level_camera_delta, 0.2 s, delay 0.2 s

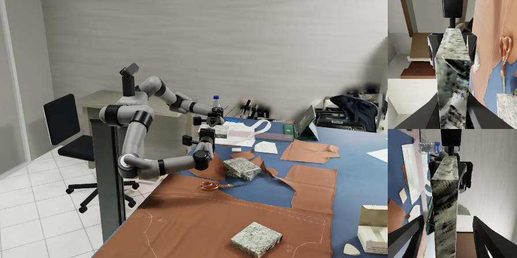R 72 609 1593, 18 -1 98, 0 -100 -1, 56. L 87 610 1679, -17 1 -98, -1 100 2, 21. Base. Camera 793, 0 34 94, 100 0 0

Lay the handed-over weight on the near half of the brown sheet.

R502500508500500500460 L500500500500500500479 B500500500
